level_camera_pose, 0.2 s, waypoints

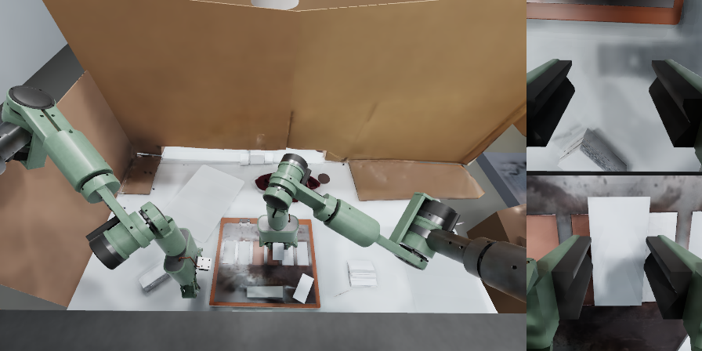R 49 733 308, 6 99 14, 100 -6 -4, 34. L -177 708 206, 1 100 0, 1 -1 -100, 49. Base. Head 0 52. Camera 783, 0 78 62, 100 0 0
R512683327506599514600494496034 L456677302501600500501499400049 B500500500 E500500

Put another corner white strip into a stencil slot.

R511685325507599513600494496032 L456677302501600499501499400051 E500499
